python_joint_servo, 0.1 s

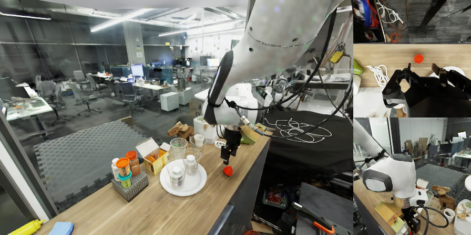R joints 39 36 -52 -134 56 146 -58, 467 -154 93, 0 0 -100, 0 100 0, 66. Camera 267 383 541, 64 -66 -40, -73 -68 -5
arm.servo_j([0.684, 0.635, -0.903, -2.339, 0.973, 2.549, -1.005])
arm.gripper.move(0.066)

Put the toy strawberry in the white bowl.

arm.servo_j([0.630, 0.682, -0.835, -2.316, 1.032, 2.572, -1.044])
